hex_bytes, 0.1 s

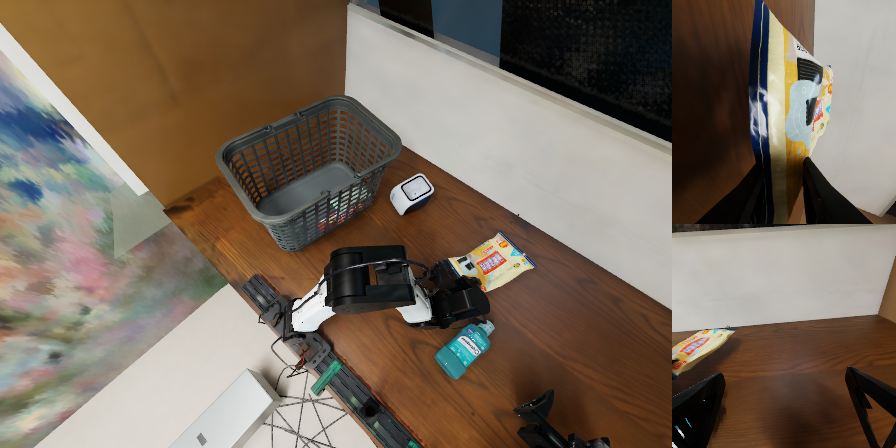R 438 638 -23, 74 8 67, 67 2 -74, 97. L 368 744 269, 71 44 55, 38 -90 23, 26. Camera 819, 0 85 52, 100 0 0

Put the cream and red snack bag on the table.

8008008008008008000007F77F880C7F37EB7F9FFF
